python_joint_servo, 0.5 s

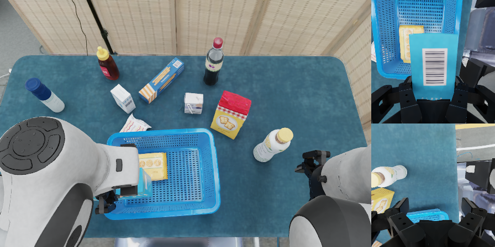R joints 1 -41 0 -153 0 112 44, 331 -247 326, 1 0 -100, -100 -2 -1, 85. L joints -2 -43 -12 -161 -10 118 26, 303 169 278, 0 -1 -100, -98 -22 0, 51. Camera 250 2 855, 36 3 -93, 12 -99 1
right.servo_j([0.013, -0.718, -0.004, -2.670, -0.004, 1.959, 0.773])
right.gripper.move(0.085)
left.servo_j([-0.038, -0.758, -0.210, -2.802, -0.175, 2.051, 0.453])
left.gripper.move(0.051)

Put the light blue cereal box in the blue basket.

left.servo_j([-0.102, -0.589, -0.338, -2.832, -0.242, 2.252, 0.355])
left.gripper.move(0.011)
